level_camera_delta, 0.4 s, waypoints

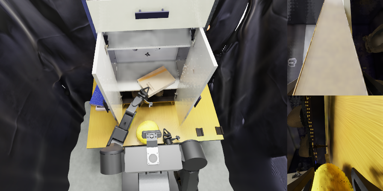R 158 1388 398, -24 23 94, 6 97 -22, 56. L 15 1098 646, 59 1 81, -2 100 0, 67. Camera 1449, -2 88 48, 100 2 0

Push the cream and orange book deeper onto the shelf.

R500501500500500500501 L540497450501469498502
